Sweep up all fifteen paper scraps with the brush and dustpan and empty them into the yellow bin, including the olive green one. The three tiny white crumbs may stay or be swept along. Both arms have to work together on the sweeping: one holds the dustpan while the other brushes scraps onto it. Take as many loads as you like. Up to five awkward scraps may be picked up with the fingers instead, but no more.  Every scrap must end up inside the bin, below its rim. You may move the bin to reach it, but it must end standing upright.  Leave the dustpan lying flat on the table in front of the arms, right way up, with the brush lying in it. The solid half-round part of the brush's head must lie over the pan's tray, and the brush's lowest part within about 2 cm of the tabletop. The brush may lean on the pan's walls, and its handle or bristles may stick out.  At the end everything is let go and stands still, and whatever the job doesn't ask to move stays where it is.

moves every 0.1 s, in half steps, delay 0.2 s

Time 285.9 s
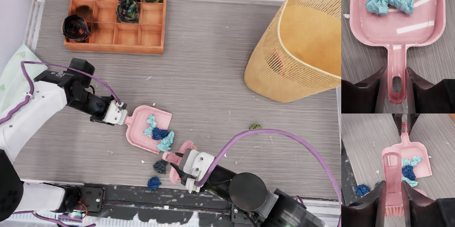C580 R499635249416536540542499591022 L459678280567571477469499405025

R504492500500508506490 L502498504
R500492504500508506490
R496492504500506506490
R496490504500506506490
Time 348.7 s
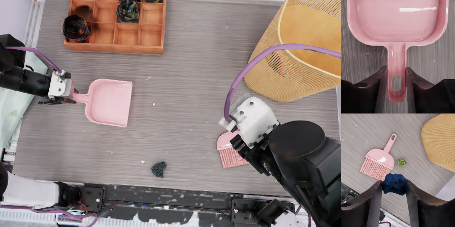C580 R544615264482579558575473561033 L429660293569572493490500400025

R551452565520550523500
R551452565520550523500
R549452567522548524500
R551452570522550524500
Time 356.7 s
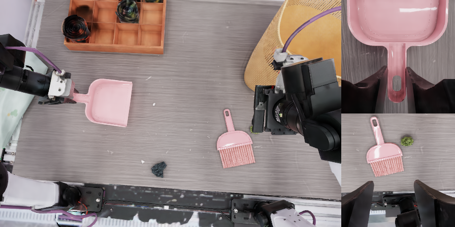C580 R556636273504595532600495502058 L429660293569572493490500400025

R476588474454490499500
R480574475460490499500
R480584475456488497494
R480586477454486497494
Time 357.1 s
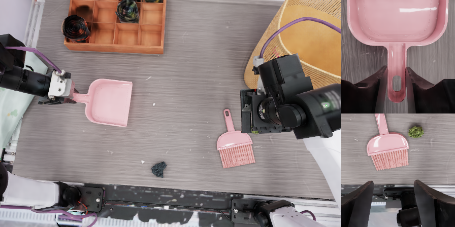C580 R553647271503599513600496506058 L429660293569572493490500400025

R482572479460486499495
R482582479456484499500
R482584477454484499500
R484570479462486499500
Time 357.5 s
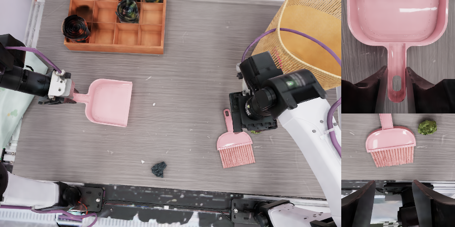C580 R551657270504600496599496510052 L429660293569572493490500400025

R487574487462486499500
R492566497468488500500
R494564502472488500500
R496548504478490500500
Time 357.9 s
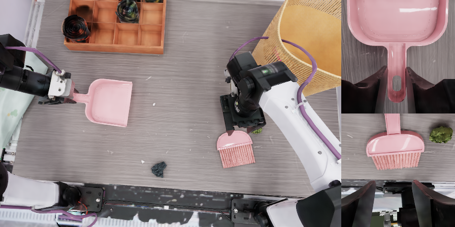C580 R549668270505598482599498515052 L429660293569572493490500400025

R499532516486492501500
R502518524494494502500
R502516526494496502500
R503518520492496501500
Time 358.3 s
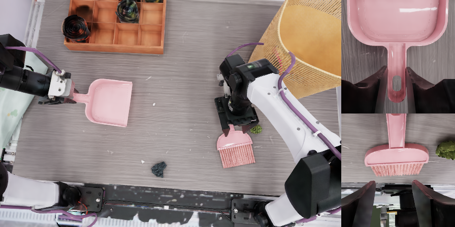C580 R548674272506597475598499518052 L429660293569572493490500400025

R505518516492496501500
R505516514492496501500
R505514512492496501500
R505514514492498499500
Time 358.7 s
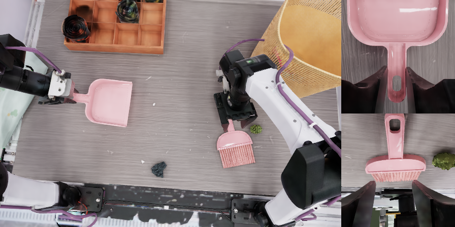C580 R548677275505597476598500519052 L429660293569572493490500400025

R505514510492498499500
R504510504492498499500
R504508500492496499500
R504504498492496499500
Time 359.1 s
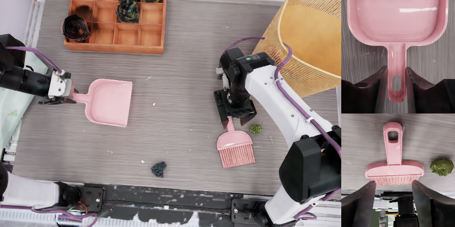C580 R549678277505597476598500518052 L429660293569572493490500400025

R504504498492496499500
R504504498492496499500
R504504498492498499500
R504504494492498499500
R505500490492498499500
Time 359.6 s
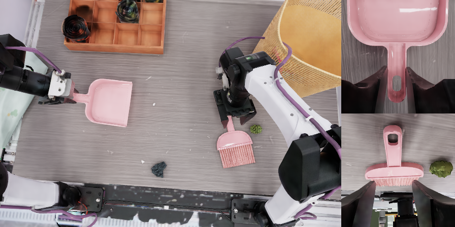C580 R548679278505597476598500519052 L429660293569572493490500400025

R503496490494498498500
R504496494
R502498496
hold
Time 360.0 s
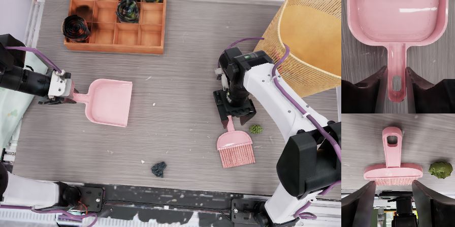C580 R549679277506596473598500520052 L429660293569572493490500400025

hold
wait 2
R498508498500502500492
R498512496500502500492
R498516496500504500494
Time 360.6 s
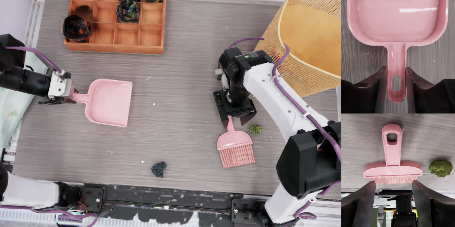C580 R549679277506596472598500520051 L429660293569572493490500400025

R498520496
R498526496
R498528494
R499530492
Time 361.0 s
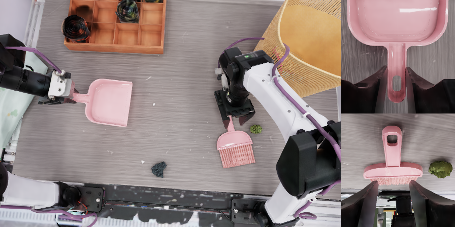C580 R549679277506596473598500520045 L429660293569572493490500400025

R500530494
R498526494
R498528496
R498530494
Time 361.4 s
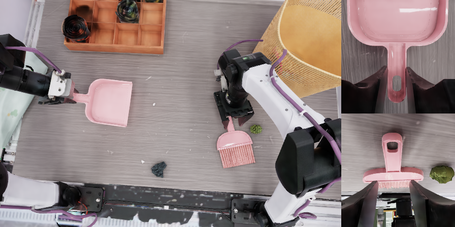C580 R549682277506596472598500520045 L429660293569572493490500400025

R500528494
R500528494
R498528494
R500526494
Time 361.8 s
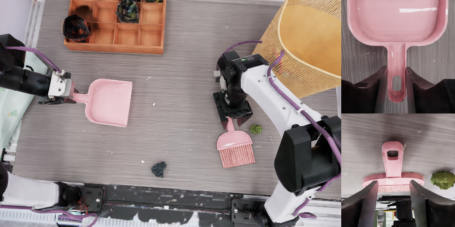C580 R549684277506596472598500520045 L429660293569572493490500400025

R499528492
R500530494
R500528494
R500530494
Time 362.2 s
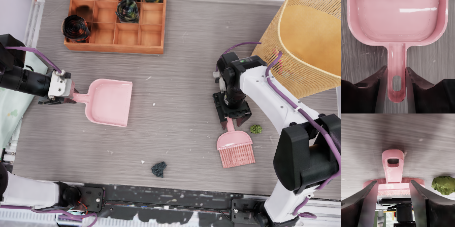C580 R549687277506596472598500520045 L429660293569572493490500400025

R500530494
R500526494
R500528494
R500500500500500500500
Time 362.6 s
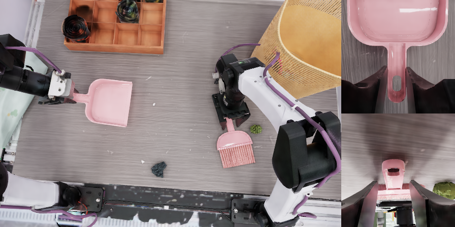C580 R549688277506596472598500520045 L429660293569572493490500400025

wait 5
R500500500500500500460
R500500500500500500460
R500500500500500500467
R500500500500500500480
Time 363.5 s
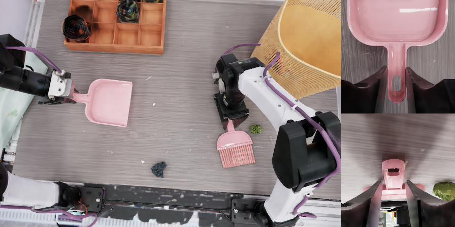C580 R549688277506596472598500520022 L429660293569572493490500400025

R500500500500500500480
R500500500500500500480
hold
hold
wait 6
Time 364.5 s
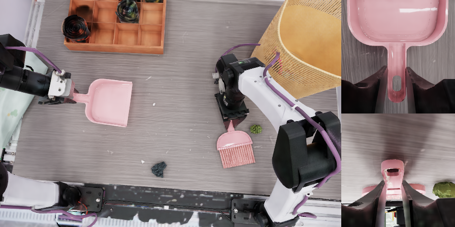C580 R549688277506596472598500520022 L429660293569572493490500400025

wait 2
R500472500 L530500502500504502490
R500446500 L560502504500508502490
R500422500 L581502506500510502490
R504404498510498503490 L595502509502512502490
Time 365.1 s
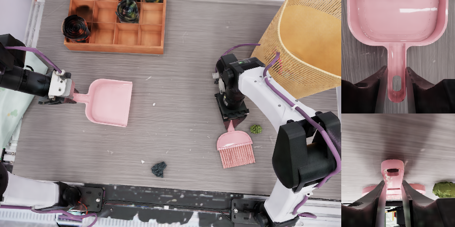C580 R549687277506596472598500520022 L431660293568573492489499401026

R507392489519496507490 L591502509502508502490
R511386485525494510490 L587500512502506500490
R515394483529492514490 L589500514502504500490
R518416477527490514490 L591498515502504500490
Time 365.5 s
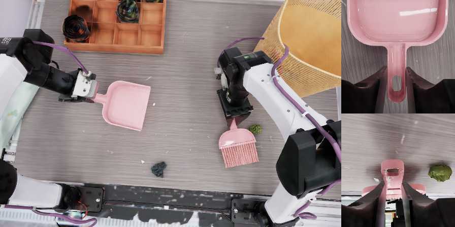C580 R549675278504598479598501521022 L445661294566574485479499402026

R518436473523488512490 L592498519504504500490
R514448475525486514490 L596498525504506500490
R511452481531486516490 L596502529504506500490
R511456485533486518490 L594506529502504500490
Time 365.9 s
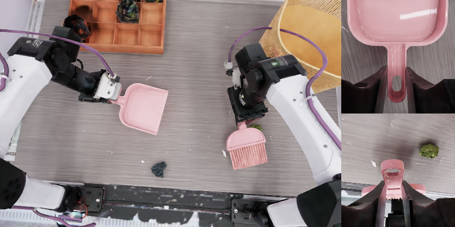C580 R552663276499600492597503525022 L459661293564575482474499404026

R510456493537488517490 L594508527502504500490
R508458499537486517490 L594504525504506500490
R506464504537486517490 L594504527504506500490
R506466504537486519490 L596504527504506502490
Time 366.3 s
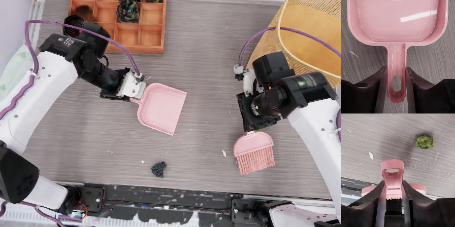C580 R555656272492600506595505530022 L473661295563575478468498405026

R508466505539486519490 L596506527504506502490
R506466506539486519490 L594508525504506502490
R507464510543484519490 L594508523504508502490
R507464512545482519490 L594508523504508502490
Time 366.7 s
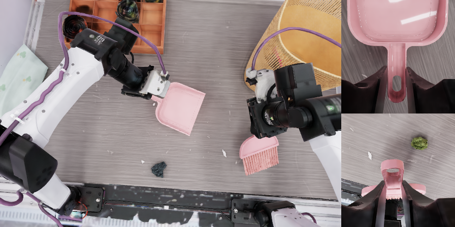C580 R558651270485597519593507535022 L488662296561575474462499407026

R505468514541484519490 L584506520504506504490
R507466516545482519490 L581510514502506504490
R509464517548480521490 L581512508500506506490
R505472518543482517490 L567512509500504506490
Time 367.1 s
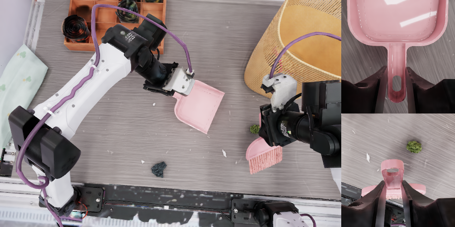C580 R561647269477591534591508540022 L502662299560575473457501410026

R507466520547480519490 L565526507498504506490
R508464524554476520490 L560536504498502506490
R514464523558474524490 L544546505501500510490
R520462523564474523490 L530556502503498514490
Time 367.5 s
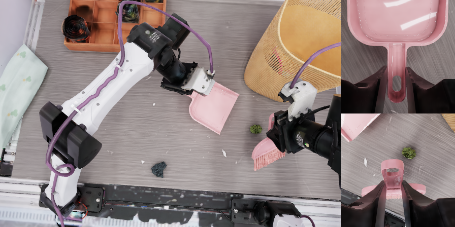C580 R565644268469583547589509545022 L513664300558576470454501411025

R516462525566470523490 L512556501505498512490
R512464525568468521490 L507550510507498508490
R514472523568466521490 L505548512506498504490
R512480521566466519490 L507536516508498499490
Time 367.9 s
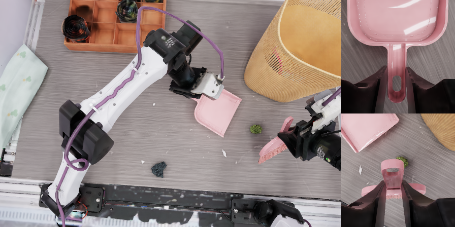C580 R572641268459567562587508548022 L516671298554579469453497412025

R505482518559468514490 L509528515506498500490
R499486516551472510490 L511520513506498500490
R497486514545474507490 L511514515508498497490
R499488510538480505490 L511514513506498498490
